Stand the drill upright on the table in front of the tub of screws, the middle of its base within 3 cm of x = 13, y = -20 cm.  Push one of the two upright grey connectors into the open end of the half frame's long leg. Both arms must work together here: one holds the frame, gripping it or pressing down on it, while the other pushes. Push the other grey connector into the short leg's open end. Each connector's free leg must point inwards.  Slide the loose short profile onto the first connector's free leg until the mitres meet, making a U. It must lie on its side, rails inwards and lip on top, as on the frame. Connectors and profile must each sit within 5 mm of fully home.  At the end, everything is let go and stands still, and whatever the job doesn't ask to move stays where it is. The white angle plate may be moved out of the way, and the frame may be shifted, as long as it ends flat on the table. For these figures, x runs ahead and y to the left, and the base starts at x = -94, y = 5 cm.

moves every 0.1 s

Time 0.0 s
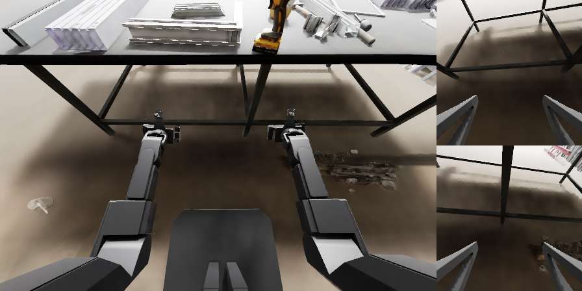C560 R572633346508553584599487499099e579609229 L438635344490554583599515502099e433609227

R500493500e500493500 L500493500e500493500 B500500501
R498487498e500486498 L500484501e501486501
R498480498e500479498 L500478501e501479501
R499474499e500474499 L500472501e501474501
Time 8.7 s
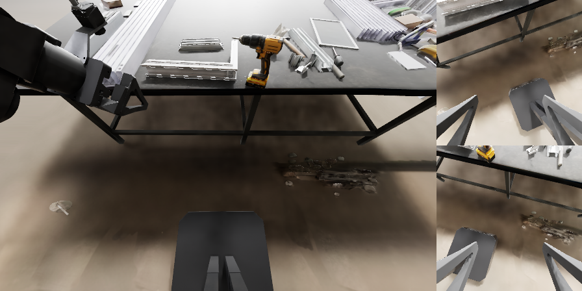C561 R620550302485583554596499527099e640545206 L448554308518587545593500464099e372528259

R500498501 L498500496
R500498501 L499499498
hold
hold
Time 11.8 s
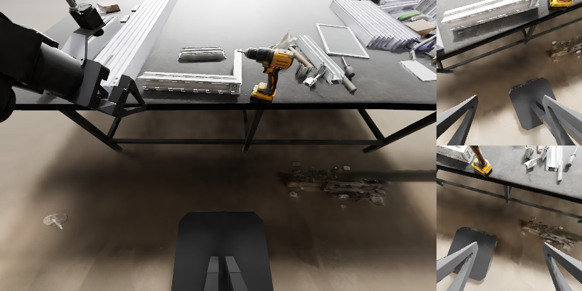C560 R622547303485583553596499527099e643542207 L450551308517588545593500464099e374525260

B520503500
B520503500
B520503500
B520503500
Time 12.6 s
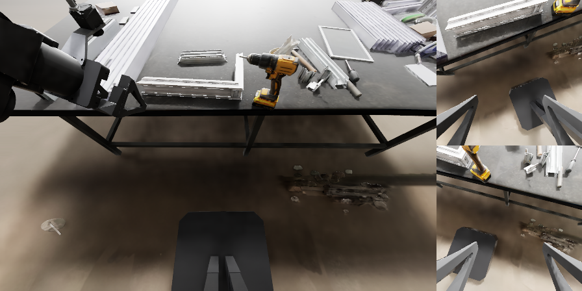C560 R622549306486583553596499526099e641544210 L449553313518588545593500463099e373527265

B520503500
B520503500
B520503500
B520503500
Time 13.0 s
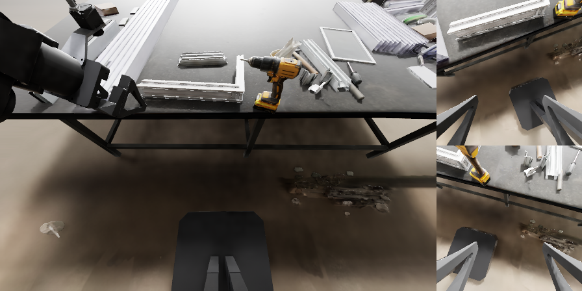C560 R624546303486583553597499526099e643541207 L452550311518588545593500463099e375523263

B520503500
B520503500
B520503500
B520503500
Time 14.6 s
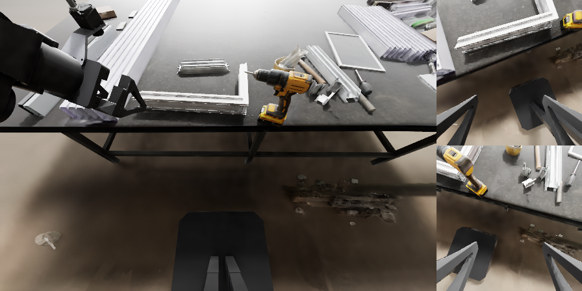C559 R622552302486583553597500526099e641547206 L450556310518588545593500463099e373530263

B519503500
B520503500
B520503500
B520503500
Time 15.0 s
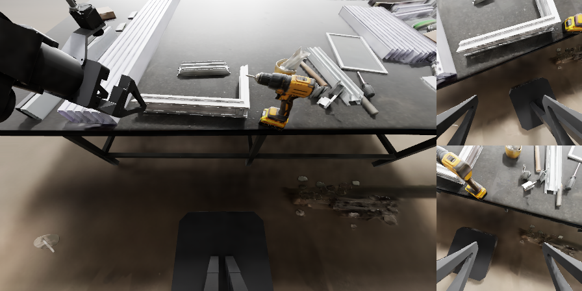C561 R620549299486583553597500525099e639543203 L448553308518588545593500462099e371526261

B520503500
B520503500
B520503500
B520503500
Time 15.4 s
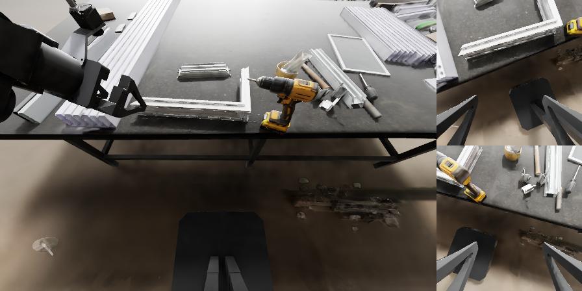C560 R622551298486583553596500527099e642545202 L450555304518588545593500463099e374528256

B520503500
B520503500
B520503500
B520503500
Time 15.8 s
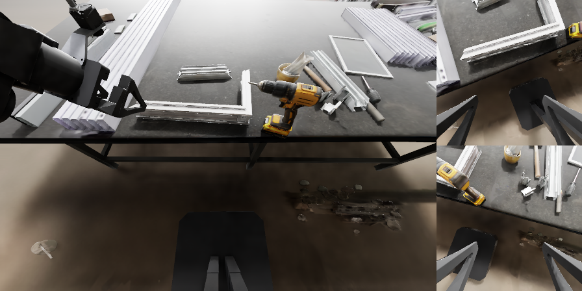C560 R622551302486583553597500526099e642546206 L450555309518588545593500463099e374529261

B520503500
B520503500
B520504500
B520504500
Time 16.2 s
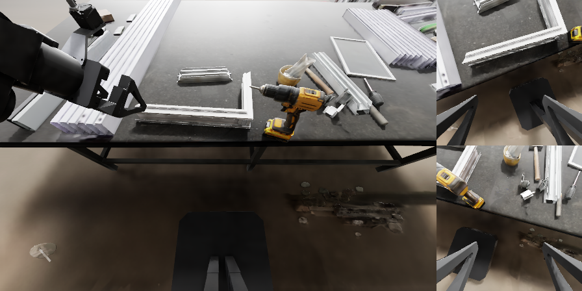C561 R623550303485583553596500527099e643545207 L450554308517588545593500464099e374527260

B520503500
B520503500
B520503500
B520503500
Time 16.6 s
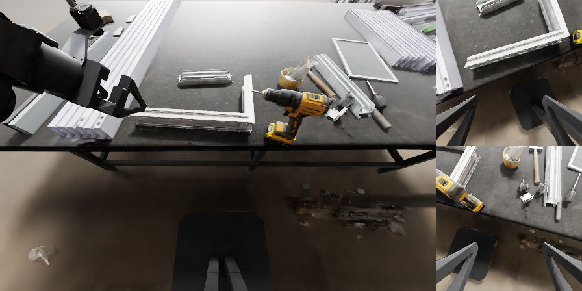C561 R621550307486583553596500527099e641545211 L448554313517588545593500463099e372528265

B520503500
B520503500
B520503500
B520503500
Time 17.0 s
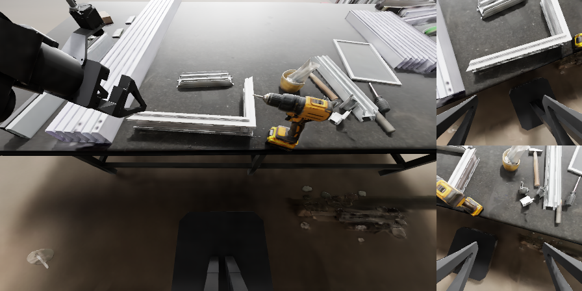C560 R621550305486583553596500527099e640544209 L448553311518588545593500463099e372527263

B520503500
B520503500
B520503500
B520503500
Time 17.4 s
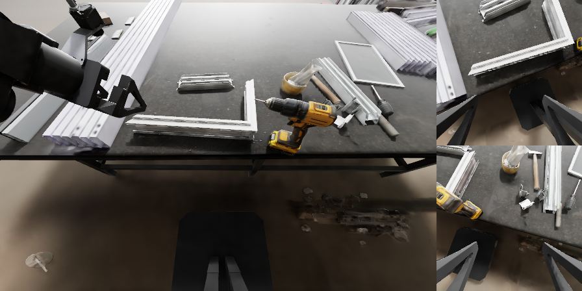C560 R620549302486583553596500526099e639544207 L448553309518588545593500463099e371526262

B520503500
B520503500
B520503500
B520503500
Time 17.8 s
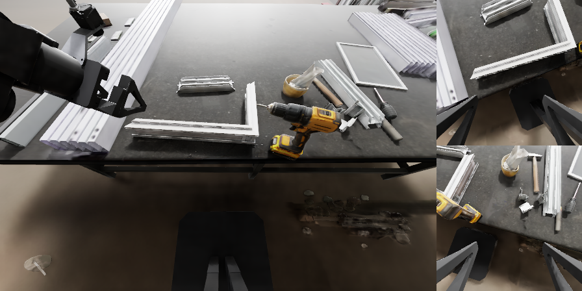C561 R622549301486583553597500526099e642544205 L450553309518588545593500463099e374527261

B520503500
B520503500
B520503500
B520503500
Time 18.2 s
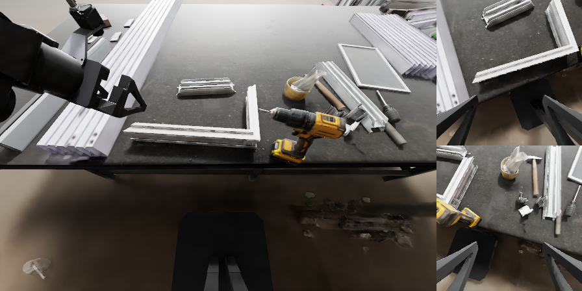C561 R622550300486583553597500526099e641545204 L450554308518588545593500462099e374527261

B520503500
B520503500
B520503500
B520503500
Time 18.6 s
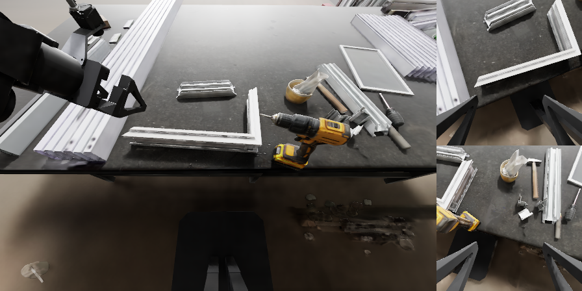C560 R623551303486583553597500526099e642545207 L450554310518588545593500463099e374528263

B520503500
B519503500
B519503500
B520503500
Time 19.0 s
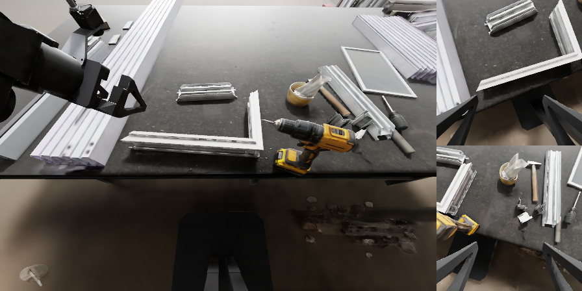C561 R621547304486583553597500525099e640541208 L449550312518588544592500462099e372524266

B520503500
B520503500
B520504500
B520504500
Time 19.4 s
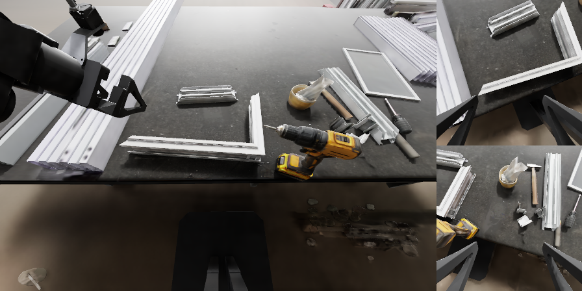C560 R620548300486583553596500527099e640543204 L447552306517588545593500463099e371526258

B520503500
B520503500
B520503500
B515502500
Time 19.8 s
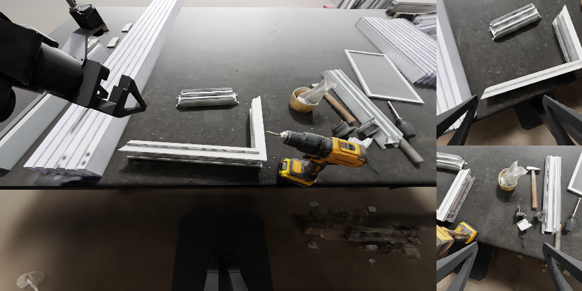C560 R623552305486583553597500526099e642546209 L451556313518588545593500462099e374529266

B510502500
B505502500
hold
hold
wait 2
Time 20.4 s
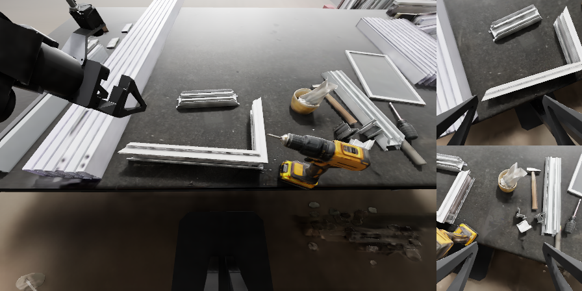C560 R625553299486583553596500527099e644548203 L452556305518588545593500463099e376530257

R484499494501493502481
R467499488503485503481
R449498481507477504491
R437498476508472505500e496498484
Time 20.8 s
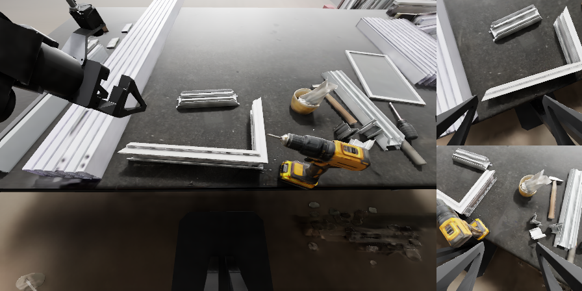C560 R609552294467578552586503550079e643550201 L452556305518588545593500463099e376530257

R435499475508471505500e500488486
R436503472505470502500
R441508477507471504500
R445519478506471505500e504491506
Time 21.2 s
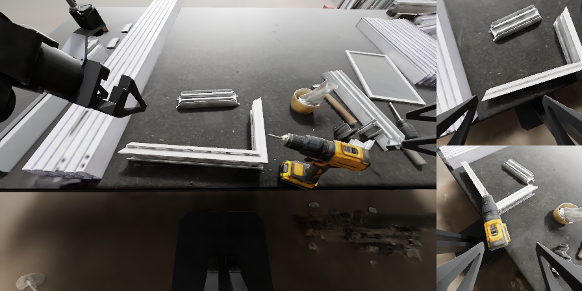C560 R585554284441569542558500582079e643548199 L452556305518588545593500463099e376530257

R464519485503480504500e505489506
R479519488499487501500
R490508495500493501500
R497503498
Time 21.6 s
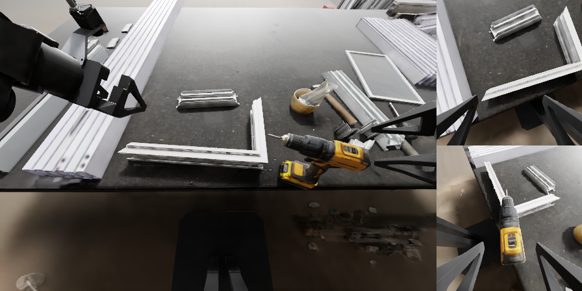C560 R577560280432566532543501590079e644546201 L452556305518588545593500463099e376530257

hold
hold
R497506503500496499500
R494514505500492498500
R492522507499491498500
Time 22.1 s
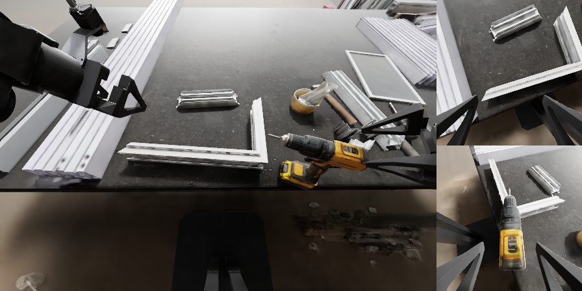C560 R574564281431567527536499593079e645545204 L452556305518588545593500463099e376530257

R491526507499493499500
R491525505499496499500
R491522504
R492516502
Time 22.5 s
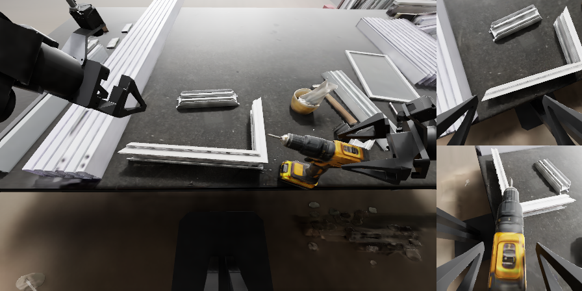C560 R571573283431569523531499595079e646546210 L452556305518588545593500463099e376530257

R493513501
R496509502
R497506502
R498503501
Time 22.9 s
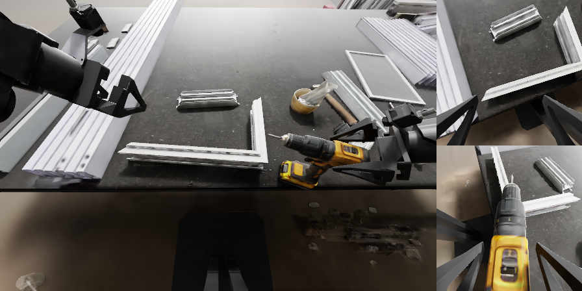C560 R570576284431568523531499595079e645550211 L452556305518588545593500463099e376530257

hold
R499500500500500501460
R499500500500500501460
R499500500500501501460
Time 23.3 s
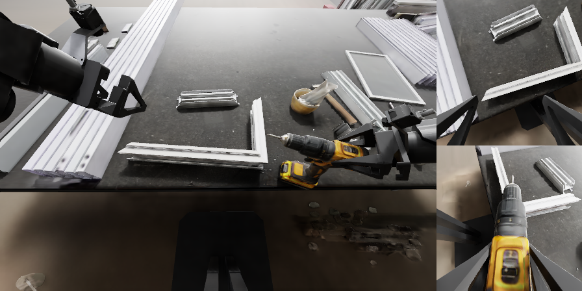C560 R570576284430568523531499595051e645550211 L452556305518588545593500463099e376530257

R500500501500501500460
R500500500500500500460
R499500500500500500460
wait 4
R501485502
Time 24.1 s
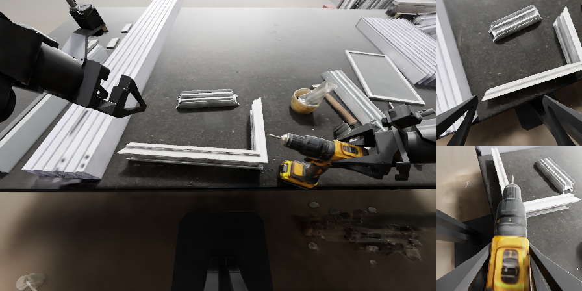C560 R570576284430568523532500595051e645549211 L452556305518588545593500463099e376530257

R502470504500501499490
R507467522501506498490
R509464540505511499490
R513471556507515501490
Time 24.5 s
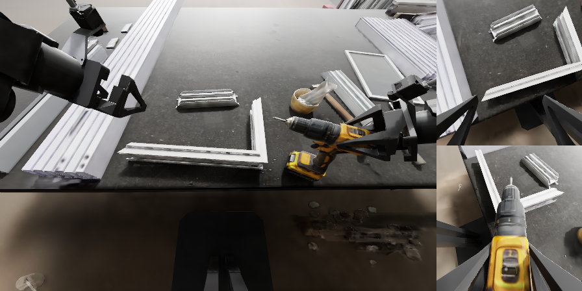C560 R574570295436571530545503589050e647543217 L452556305518588545593500463099e376530257

R517480563505518502490
R521486567504520501490
R521483568505520501490
R517480568506520503490
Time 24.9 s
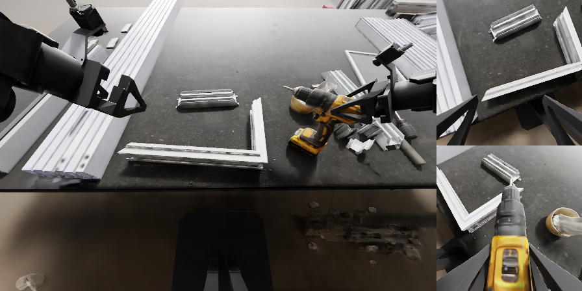C560 R583572320450573547570502571050e645548230 L452556305518588545593500463099e376530257

R516477568507519503490
R514481556508516502490
R512484545508512502490
R506491523506505502490
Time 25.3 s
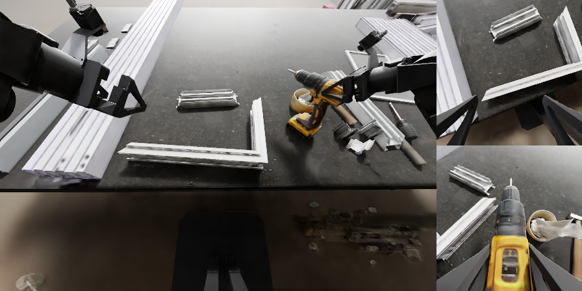C560 R587575339460571557583502556050e640558242 L452556305518588545593500463099e376530257

R502494511506502502490
R502498504505501501490
R502502501503500500490
R504503501
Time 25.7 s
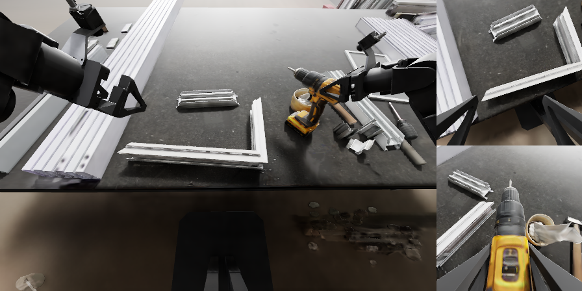C560 R587575340459568561583500556050e639560242 L452556305518588545593500463099e376530257

R504503501
R504501501
R504501501
R504501501
R504501501
R504501501
R505501501
R504501501
R504501501
R504496500
R505491499
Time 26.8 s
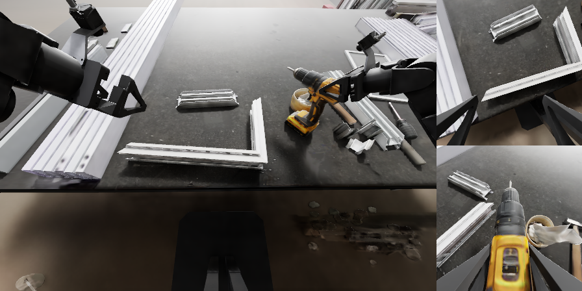C560 R587575341459567562583499556050e639560242 L452556305518588545593500463099e376530257

R505486495
R505483491
R503486488
R502490486503499500490
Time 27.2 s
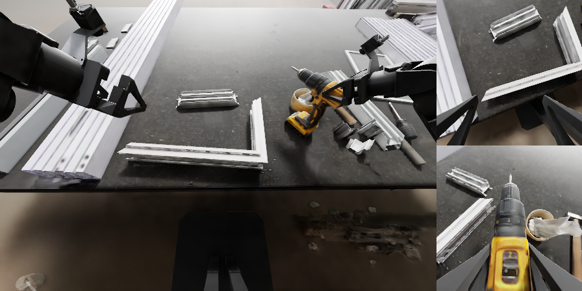C560 R589576338460569561584501554050e640559239 L452556305518588545593500463099e376530257

R500495490503499500490
R499499493
R498499495
R497500495
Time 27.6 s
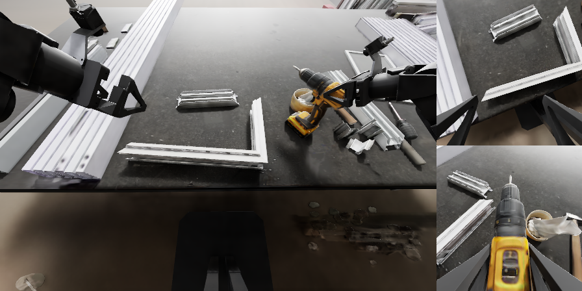C560 R589576337460567563584500554050e640559237 L452556305518588545593500463099e376530257

R498500495
R498500495
R498499496
R498499496
R498499496
R498499496
R498499496
R498499496
R502500503500500500490
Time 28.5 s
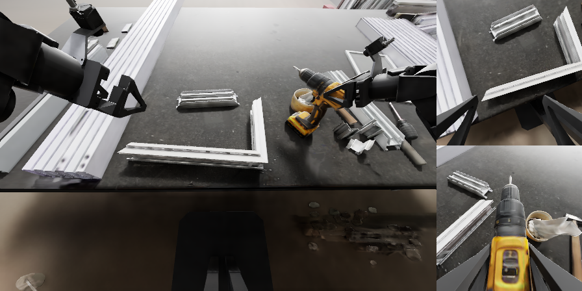C560 R589576337460566563584500554050e640559237 L452556305518588545593500463099e376530257

R506500509500501500490
R507498509500502500531
R509501507499503500531
R505500504499501500527
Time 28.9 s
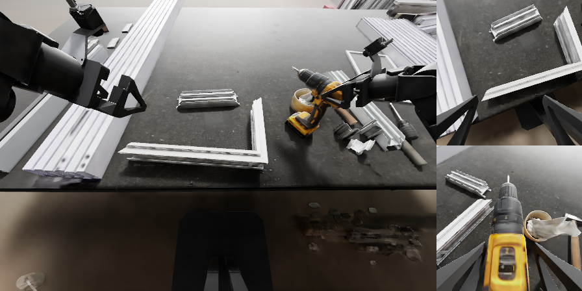C560 R590577338461567563585500553075e640560237 L452556305518588545593500463099e376530257

R502498503500501500508
R502497503
R501497502
R501498502
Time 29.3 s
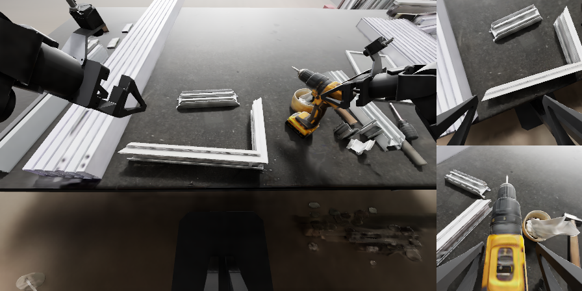C560 R591576338461567563585500553079e640559237 L452556305518588545593500463099e376530257

R503491498
R504484495
R506473491
R508463489
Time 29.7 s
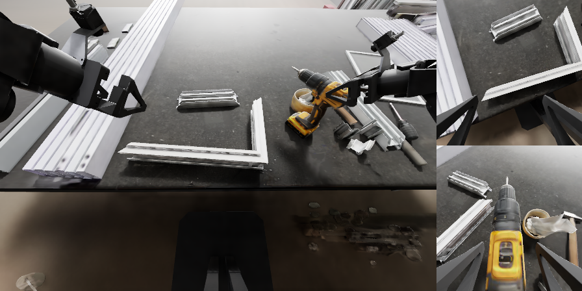C560 R592572336461568562585502553079e642557236 L452556305518588545593500463099e376530257

R508460488
R506461488
R511460493501502499460
R517458499499505498460
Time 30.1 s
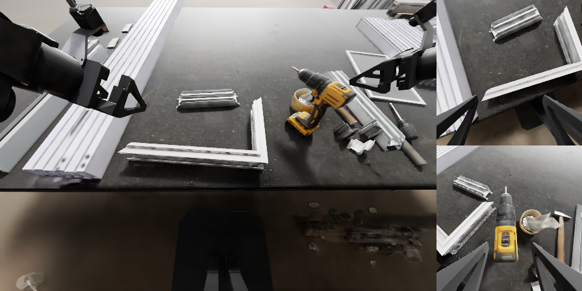C560 R597559332463570561586502550056e645549234 L452556305518588545593500463099e376530257

R529457502498508497465
R539459503496510496485
R546486504494512497500e510464492
R545509505495512498500e508469487
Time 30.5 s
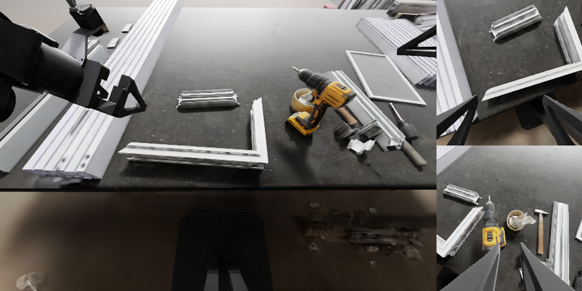C560 R611546334474573563592499539030e647540234 L452556305518588545593500463099e376530257

R539546499489512496500
R527560500491512499500
R516573498490511500500
R514574497490511500500
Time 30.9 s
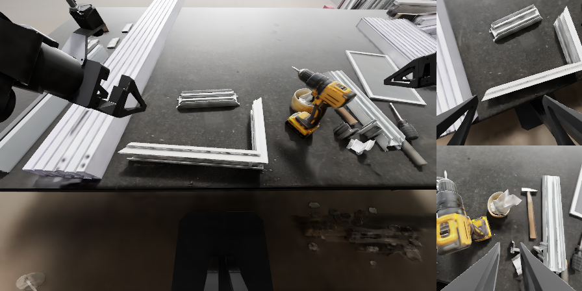C560 R623568335488580558598499521030e648539231 L452556305518588545593500463099e376530257

R511572498491510500500
R512571498491510500500
R508553498493507501500
R506538497495505501500
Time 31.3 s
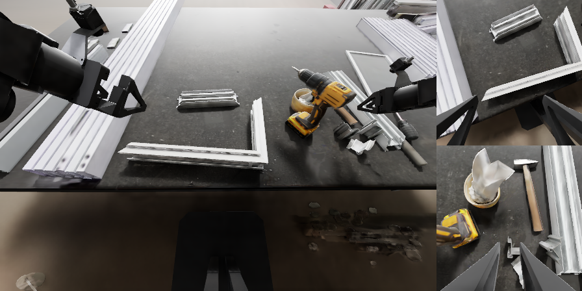C560 R627591335495586552600500510030e646547233 L452556305518588545593500463099e376530257

R505517498498503500500
R502508498
R498504498
R498504498
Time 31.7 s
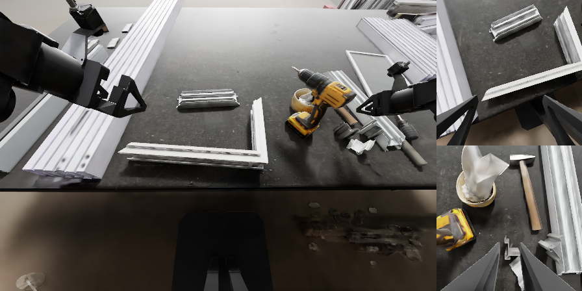C560 R629593335496586551600500508030e645548233 L452556305518588545593500463099e376530257

R498504498
R498504498
R498503499
hold
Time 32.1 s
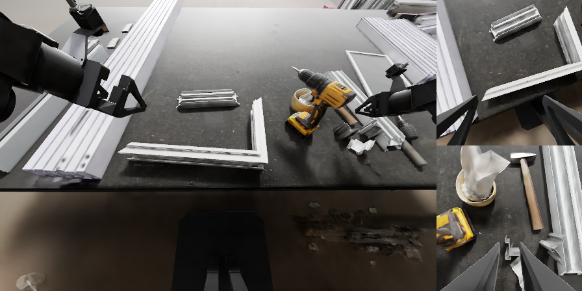C560 R628594335496586551600500508030e645549233 L452556305518588545593500463099e376530257

hold
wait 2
R498508499
R497516499499499500500
R495527498
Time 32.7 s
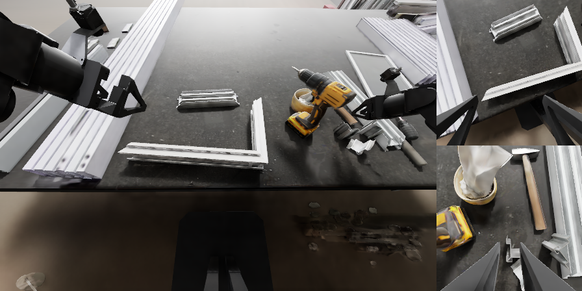C560 R627598335496586551600499509030e644550234 L452556305518588545593500463099e376530257

R498531499499499500500
R499532497
R502530498
R502521499
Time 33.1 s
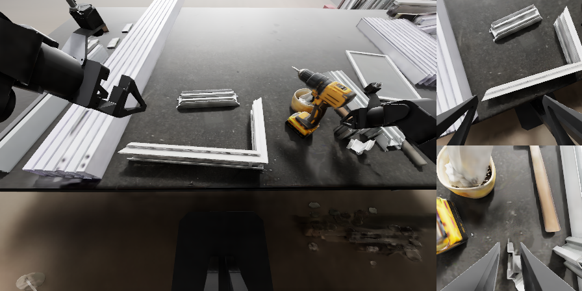C560 R626610334495586550599499510030e643555234 L452556305518588545593500463099e376530257

R502514499
R503505500
R503501500
R502499500
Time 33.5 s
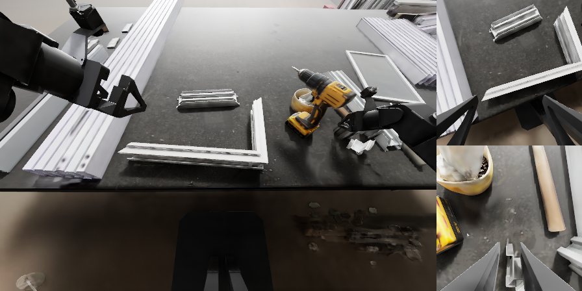C560 R627613334496587550600500510030e642556235 L452556305518588545593500463099e376530257

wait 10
R500499500500500500492
R500499500500500500492
R500499500500500500485
R500499500500500500486
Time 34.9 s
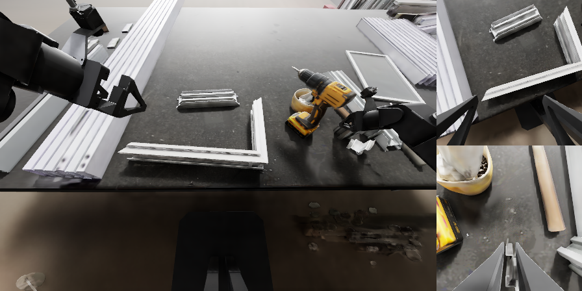C560 R627613334496587550600500510014e642556235 L452556305518588545593500463099e376530257

R500499500500500500489
R500499500500500500493
R500499500500500500495
R500499500500500500495
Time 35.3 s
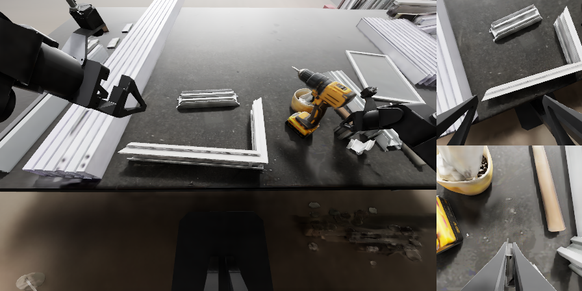C560 R627613334496587550600500510010e642556234 L452556305518588545593500463099e376530257

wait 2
R500484499
R499470497500499500491
R495455486502494500491
R496446476503491499491
